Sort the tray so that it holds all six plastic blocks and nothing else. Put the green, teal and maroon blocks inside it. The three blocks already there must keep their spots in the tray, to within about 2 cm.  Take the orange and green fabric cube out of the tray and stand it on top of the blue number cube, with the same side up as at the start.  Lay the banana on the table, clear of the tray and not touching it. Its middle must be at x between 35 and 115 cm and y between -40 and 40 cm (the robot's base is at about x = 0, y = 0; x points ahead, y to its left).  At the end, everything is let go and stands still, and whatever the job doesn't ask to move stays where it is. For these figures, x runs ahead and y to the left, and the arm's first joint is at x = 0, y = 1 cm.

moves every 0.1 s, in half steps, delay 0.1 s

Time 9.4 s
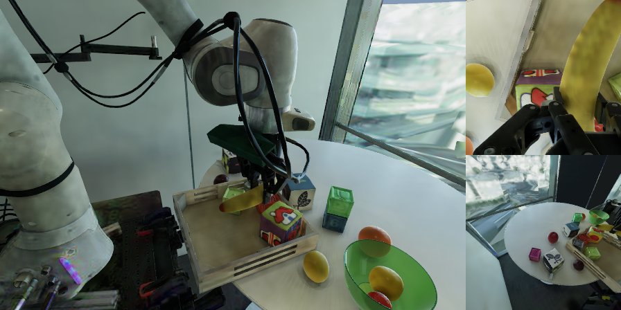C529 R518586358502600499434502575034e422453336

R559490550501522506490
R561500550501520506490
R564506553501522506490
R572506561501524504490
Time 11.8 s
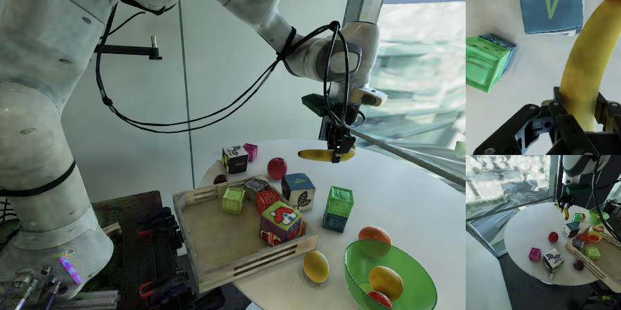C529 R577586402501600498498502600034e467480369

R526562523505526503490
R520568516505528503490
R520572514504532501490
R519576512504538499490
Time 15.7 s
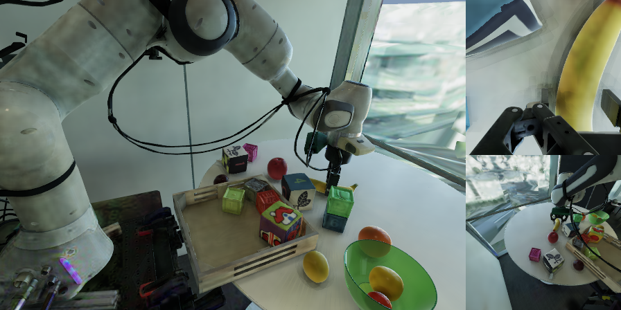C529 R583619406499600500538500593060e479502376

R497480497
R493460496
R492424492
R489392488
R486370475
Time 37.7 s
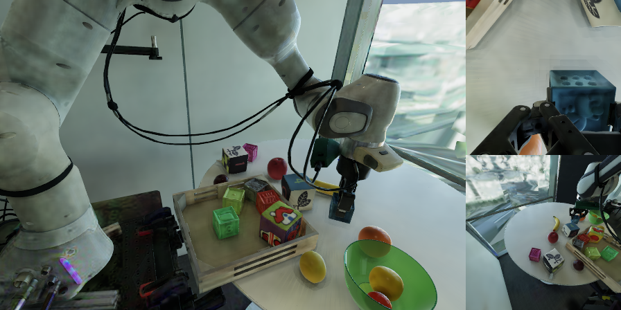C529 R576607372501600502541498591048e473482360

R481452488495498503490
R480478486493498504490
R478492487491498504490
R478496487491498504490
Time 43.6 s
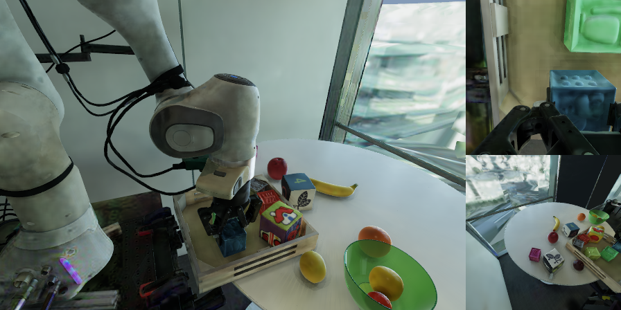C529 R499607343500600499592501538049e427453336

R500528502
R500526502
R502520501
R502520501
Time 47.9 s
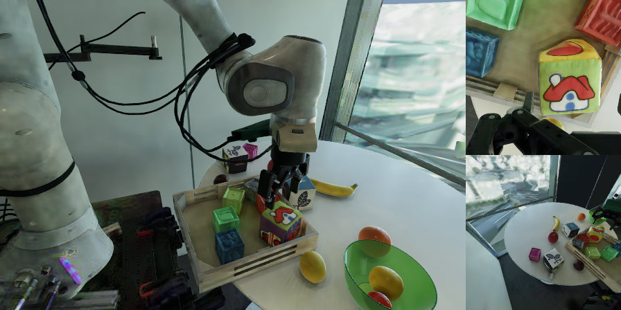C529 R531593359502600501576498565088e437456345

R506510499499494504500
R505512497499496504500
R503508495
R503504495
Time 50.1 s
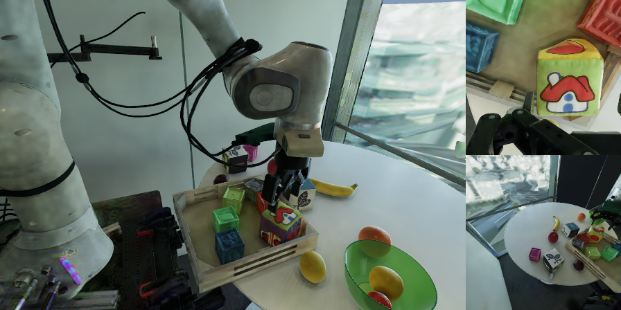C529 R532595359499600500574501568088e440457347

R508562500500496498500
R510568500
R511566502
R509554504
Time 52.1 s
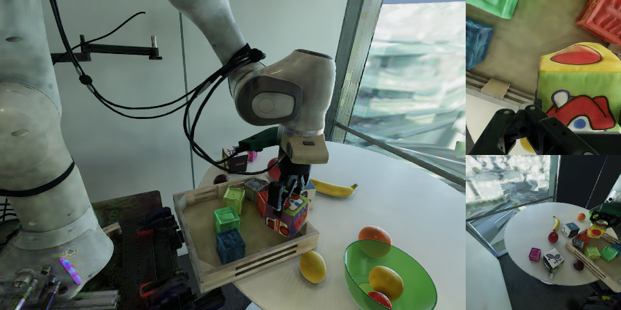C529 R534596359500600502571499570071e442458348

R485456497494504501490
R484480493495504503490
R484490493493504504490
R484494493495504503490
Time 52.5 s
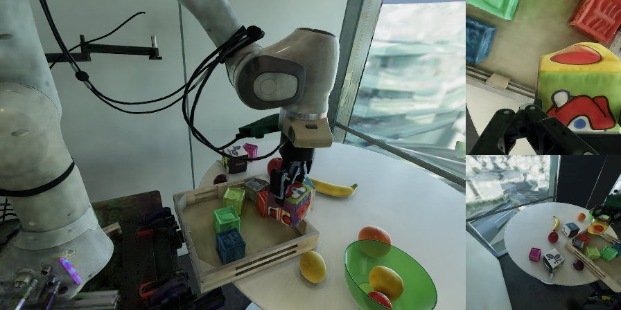C529 R534590359501600502571498570071e437456345

R486494493495504503490
R489492496
R491492498
R494492499
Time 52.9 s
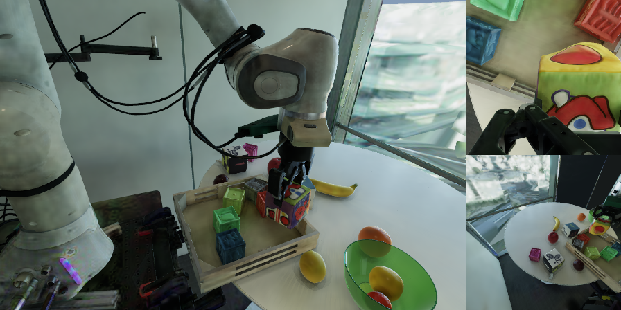C529 R533590359499600500572500569071e437456345

R496494501
hold
hold
R498504499
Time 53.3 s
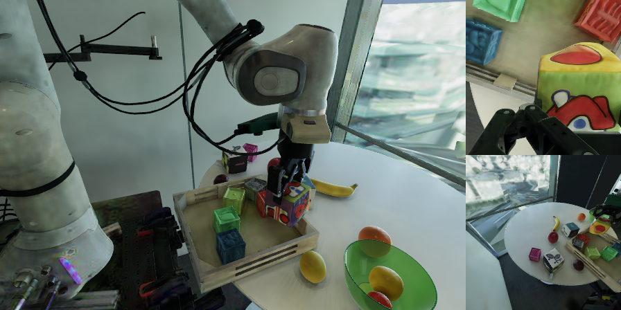C529 R533588359499600500573501569071e436455344

R498504499
hold
hold
hold
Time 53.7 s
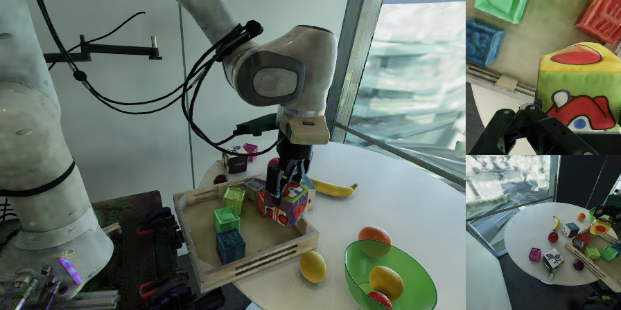C529 R532589359499600500573501569071e436455344

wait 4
R512482516500482498490
R519466528500466498490
R530450549500452498490
R535438562500446500490
R539440571499442502490
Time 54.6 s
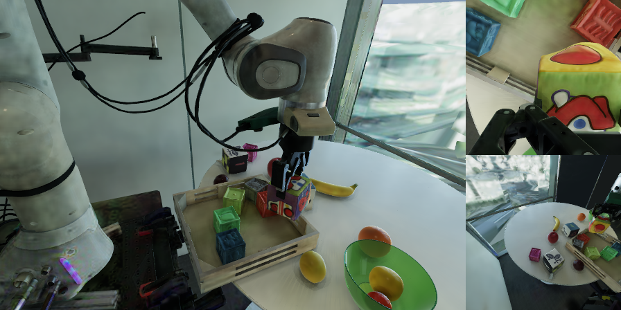C529 R535585362501600500562499578071e435455344

R542446574499440504490
R547460579499440504490
R552474580497442505490
R554494584497442505490
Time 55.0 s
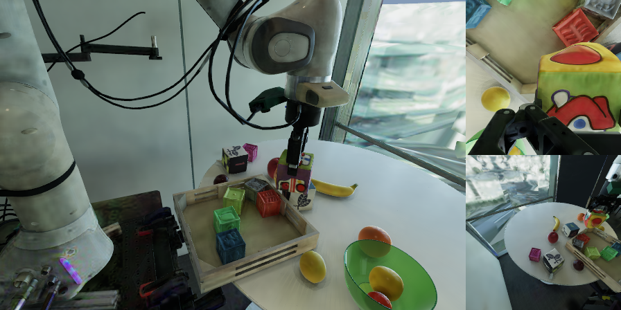C529 R540575373502600500537499593071e435455346

R555508586497442507490
R552524582499442506490
R549532579500442508490
R543544568500446508490
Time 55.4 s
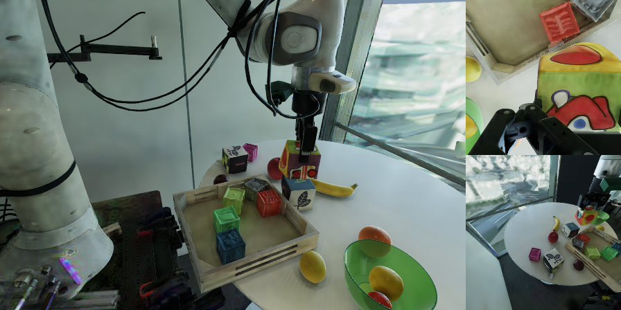C529 R546574384503600499510501600071e440458351

R534548558502452508490
R525542544502466508490
R520542532504480507490
R517540527505490505490
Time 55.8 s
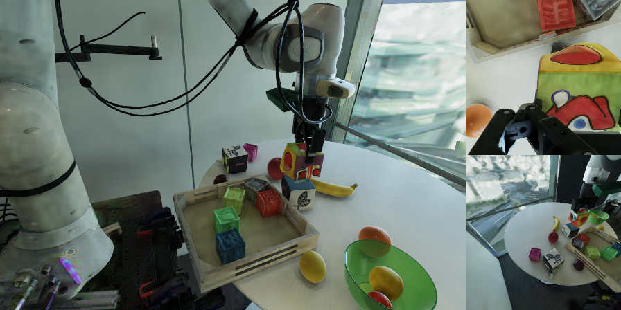C529 R550579390502600497488503599071e446461356

R514538524505494505490
R513536522505496503490
R513536520505496503490
R513534520507496503490
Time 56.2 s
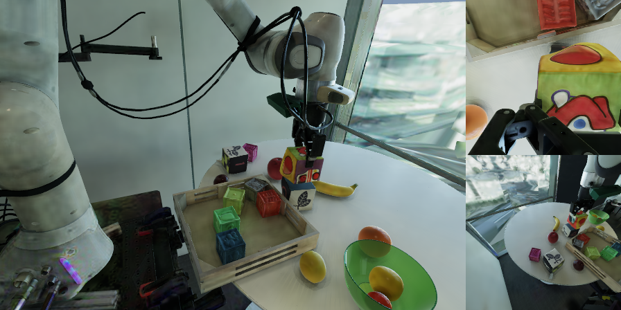C529 R550582390501600497486503599071e448462357

R511530520507496503490
R510530518507498503490
R510532518507498503490
R510528516505498503490
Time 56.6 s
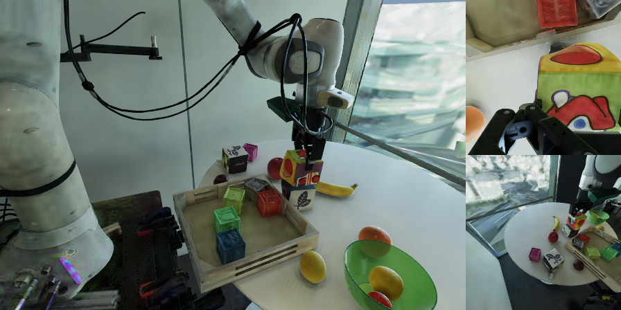C529 R551585391501600497486503599071e449463358

R508524517505498503490
R508520517505496503490
R508516517507496503490
R510514516507498503490
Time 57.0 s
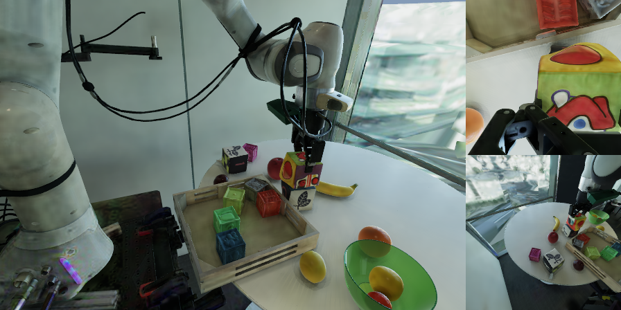C529 R551586391501600497486503599071e450464359

R510514516507498503490
R509514514
R508510508
R505506505
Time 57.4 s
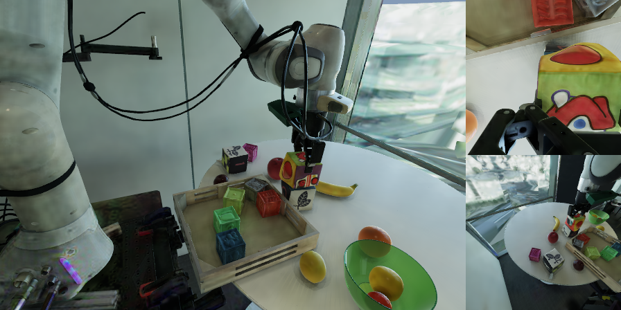C529 R551587392500600499485501599071e451464359

hold
hold
R498496500
R498496499
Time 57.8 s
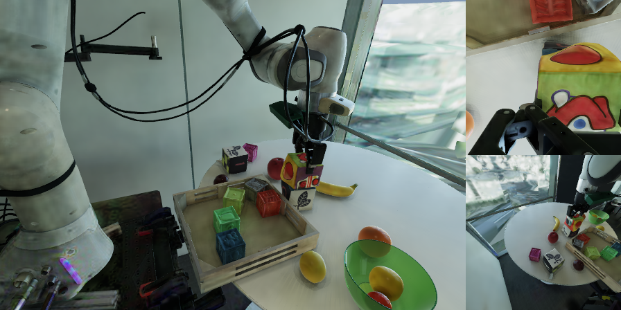C529 R552588393500600500485500599071e452465360

R496498499
R496498499
R496498499
R496498499
R496498499
R496498499
R496498499
R496498499
R496498499
R496498499
R496498499
R496498499
R496500499
R496500499
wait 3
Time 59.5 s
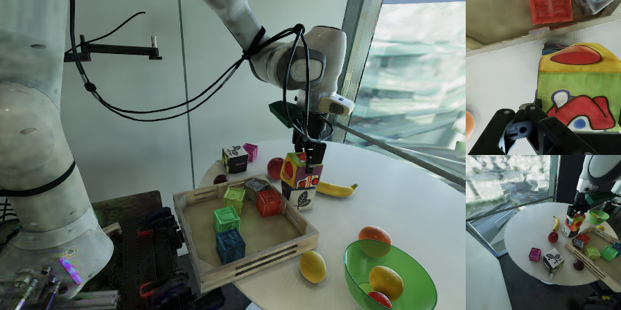C529 R552588393500600500485500599071e452465359

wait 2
R500500500500500500517
R500500500500500500517
R500498500500500500517
R500498500500500500512
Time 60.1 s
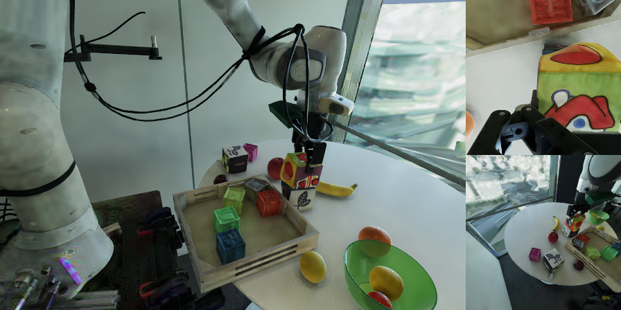C529 R552588393500600500485500599081e452465359

R493480506500492500500
R485464514500484500500
R474438537498476500500
R466420557498472500500
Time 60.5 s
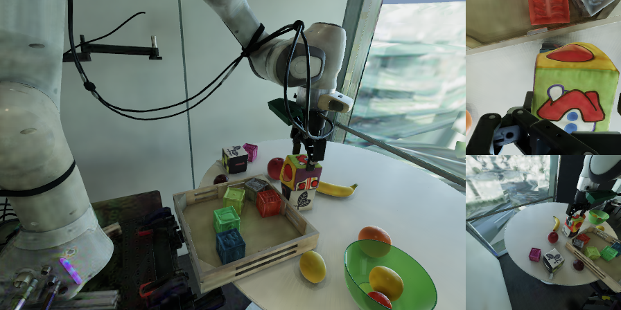C529 R551585394500600501482499598088e450464359

R463426572498472499500
R465442578496474499500
R469462577495476497500
R483482551493482497500
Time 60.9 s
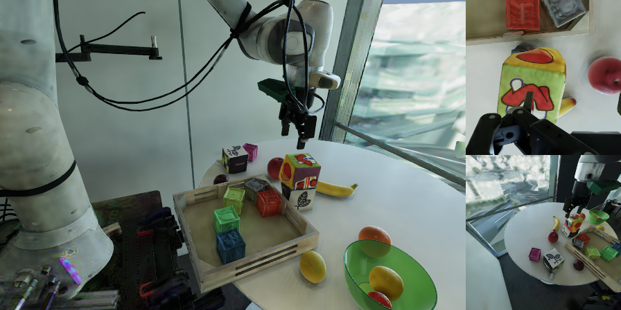C529 R544575406499600503470497595088e445461358

R488496554493484497500
R489506560493484497500
R488510573493482497500
R497510556493486497500
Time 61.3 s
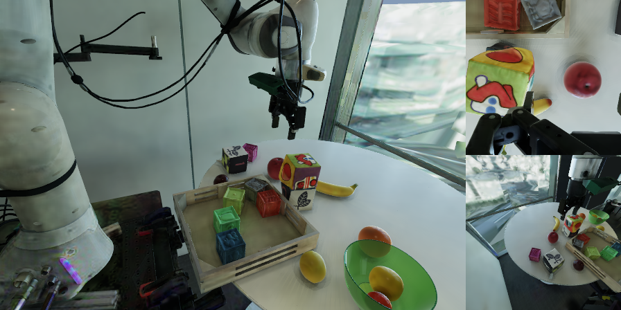C529 R539573416499600503462497592088e443460359

R497520558491486498500
R496526563491484498500
R495530567493484497500
R491534576493480497500
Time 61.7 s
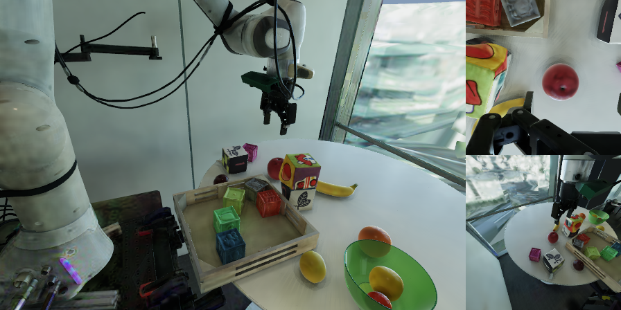C529 R534574426499600503455497589088e443461362

R490536582493480497500
R496534573495480495500
R497536575495478495500
R497540577495476495500
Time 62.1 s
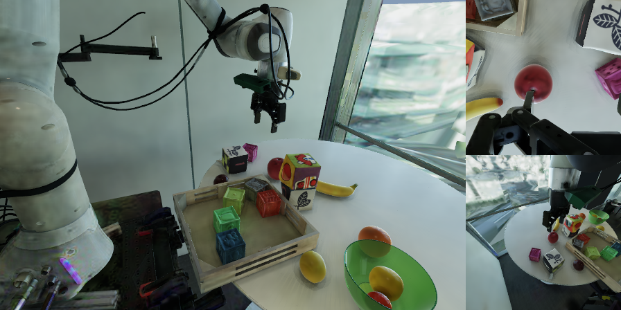C529 R528577437498600502447497585088e444463366

R505534565497480495500
R504540569497478495490
R503544573497476495490
R501552576497472495492
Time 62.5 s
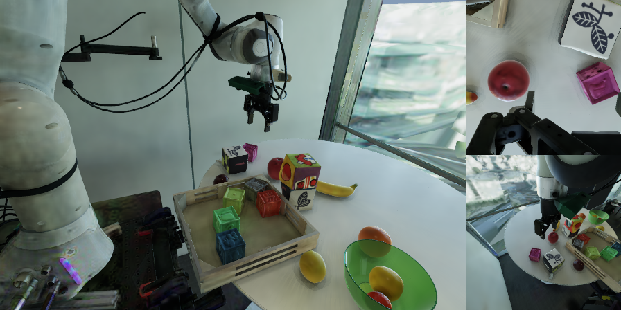C529 R524581446497600501439498579081e445466371

R500558578496470493500
R504562571498468492500
R507564566499468494500
R511564555499468494500
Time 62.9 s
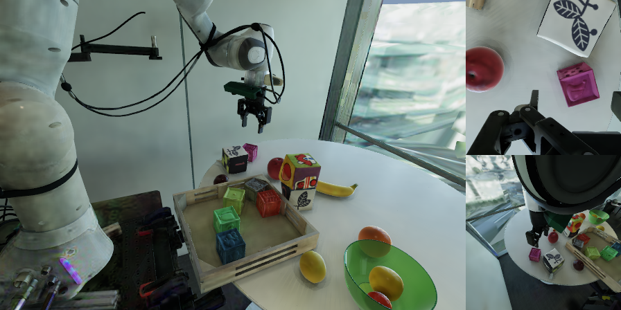C529 R519587456498600501429498571078e447469376

R515562546499470494500
R520550532499478494500
R520546526499478494500
R522542524499478494500
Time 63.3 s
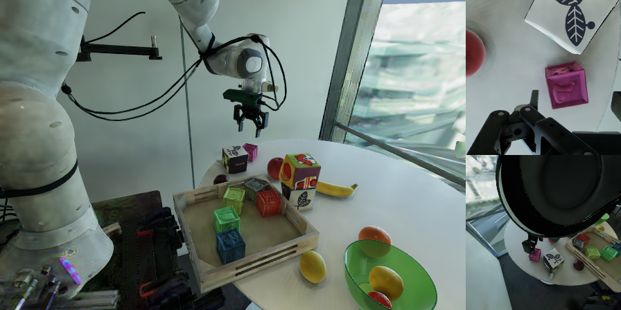C529 R518593461497600500421498561078e450473380

R520540522499478494500
R521538520499480494500
R520538516499480494500
R522536513499480494500
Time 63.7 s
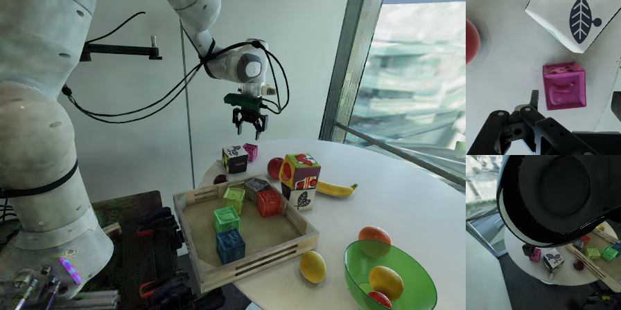C529 R517597463497600500416498554078e451475381

R522532513499482494500
R521532512501486494500
R523532511501488494500
R523528509501490494500
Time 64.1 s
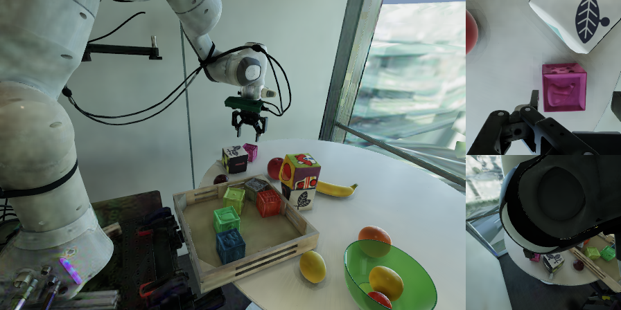C529 R517599464498600500412498548078e452476382

R522524507499492496500
R520520508499494496500
R520518508499496496500
R520516508499496496500
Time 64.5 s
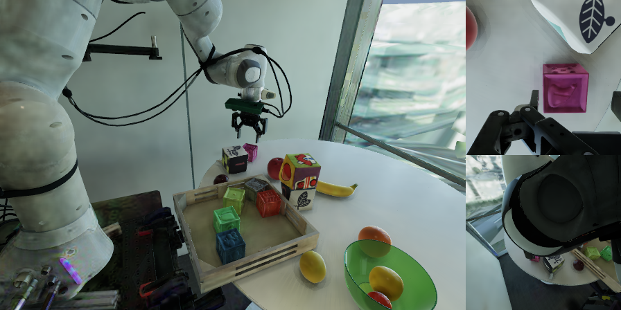C529 R517601464498600500412498547078e452477383

R520516508499496496500
R518516508
R514512507
R509508504
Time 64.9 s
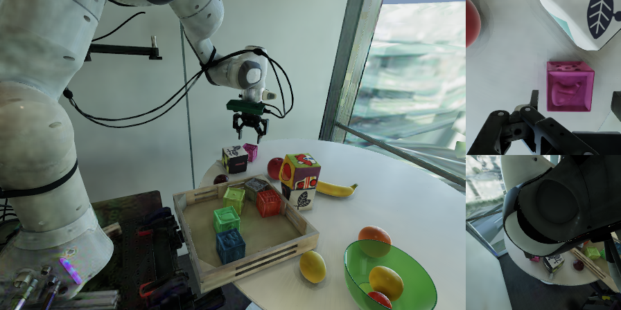C529 R519602464499600499411500545078e453478383

R504502501
hold
R498494499
R498496499
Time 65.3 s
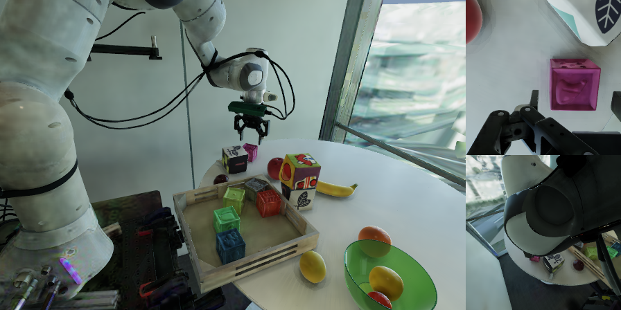C529 R520603465500600500411500545078e454480384

R495496497
R497496497
R497496497
R497496497
R497496497
R497496497
R497496497
R497498497
R497498495
R497500495
R497500495
R497500495
R497500497
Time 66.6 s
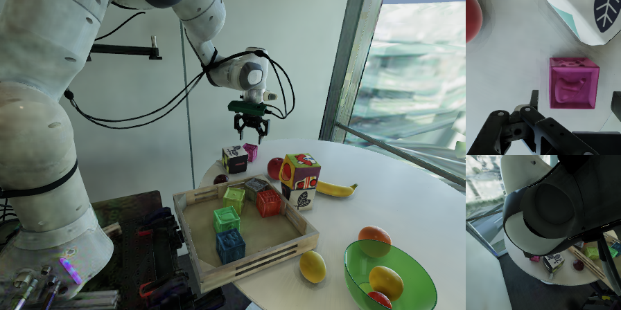C529 R520603465500600500411500545078e454479384

hold
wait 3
R499518504
R498534509
R498554509
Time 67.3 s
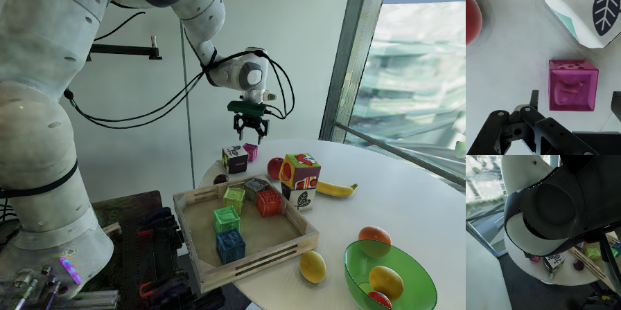C529 R520603464500600499411500545078e454479384

R501568512
R504570516
R504564518
R506546519501500498460
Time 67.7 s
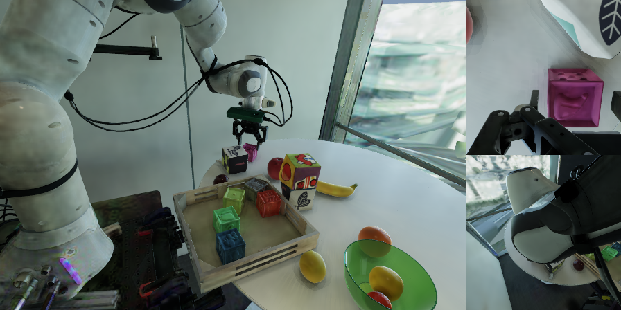C529 R519610463499600499411499545078e455481385

R508528519503500497460
R509516521503500495460
R508510519503500495460
R508510517501500498460
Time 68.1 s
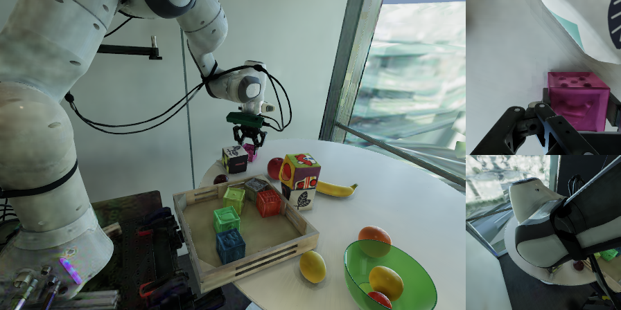C529 R519613464499600499411499545052e456483386

R506512517501500498460
R506500515501500498460
R508488515501500498460
R507464513
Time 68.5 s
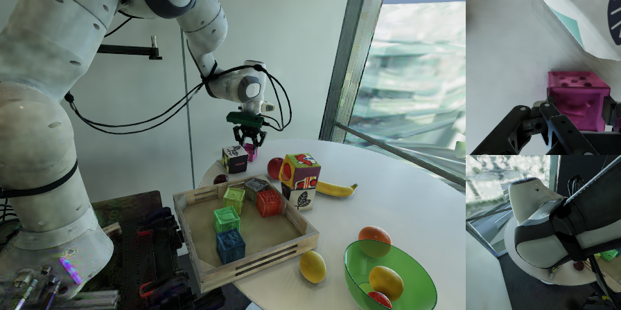C529 R519613465499600500410500545048e456483386

R506442507
R504416501
R499396494
R493394489
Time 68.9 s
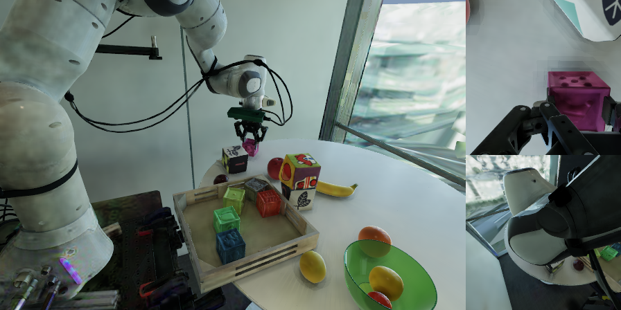C529 R521607467501600501410500544048e455482386

R491402488
R489434486
R489462486
R489484486
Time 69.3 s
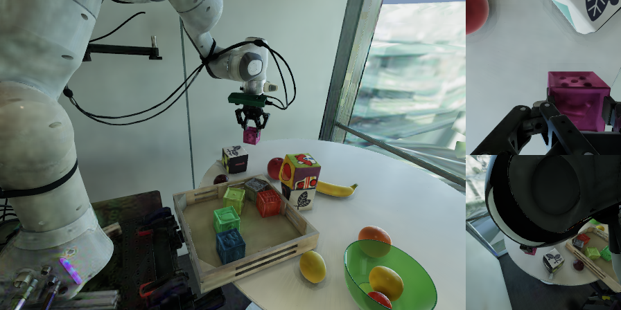C529 R521595467502600501410501544048e452477383

R489494488
R489494488
R491494490
R494492493
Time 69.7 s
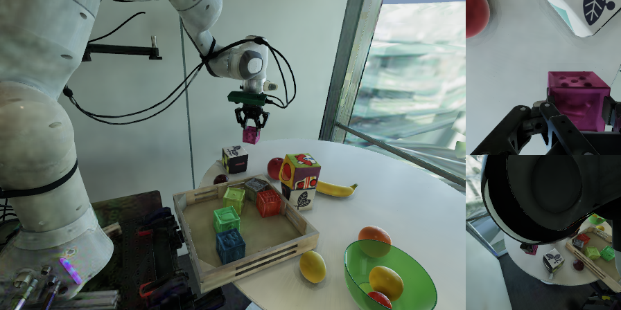C529 R520594466501600500410501544048e452476382

R495492495
R497494497
R498496499
hold
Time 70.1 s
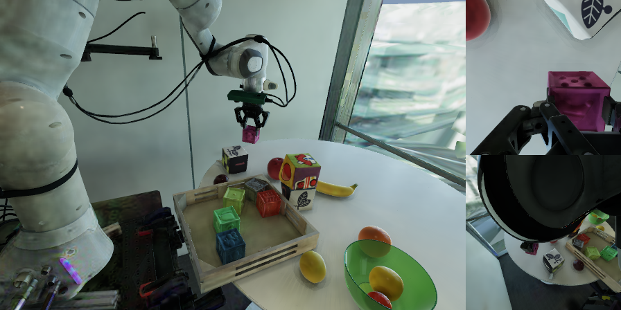C529 R520593466500600500410501544048e451476382

hold
hold
hold
hold
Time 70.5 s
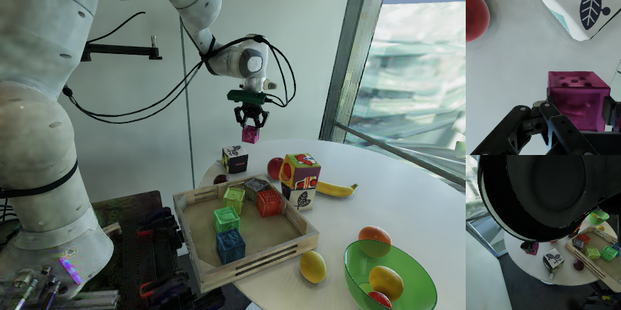C529 R520593466500600500410500545048e451476382

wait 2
R502478489500494500490
R501458479500486500490
R503426452500480500490
R504402427500476500490
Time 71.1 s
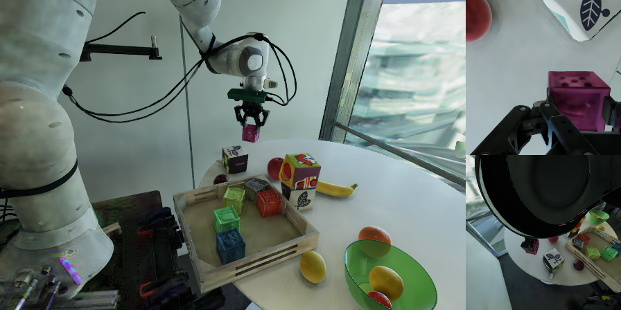C529 R520591465500600500410500543048e450474380

R503396397500474500490
R500398375500474500490
R497426373500476502490
R492450379500478502490
